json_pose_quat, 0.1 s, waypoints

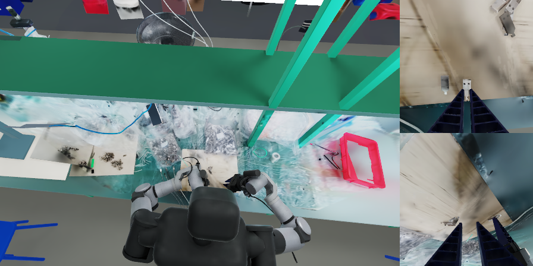R 308 -135 92, 11 42 -90, -87 48 11, 22. L 295 14 33, 13 -15 -98, 12 -98 16, 11. Camera 7 21 1367, 45 2 -89, 9 -100 2
{"right": {"position": [0.308, -0.135, 0.092], "rotation": [0.157, -0.487, 0.845, 0.156], "gripper": 0.022}, "left": {"position": [0.295, 0.014, 0.033], "rotation": [0.077, 0.993, 0.063, 0.060], "gripper": 0.011}}

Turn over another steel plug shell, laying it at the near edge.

{"right": {"position": [0.309, -0.136, 0.090], "rotation": [0.110, -0.447, 0.880, 0.116]}, "left": {"position": [0.295, 0.014, 0.026], "rotation": [0.000, 0.996, 0.029, 0.085], "gripper": 0.000}}
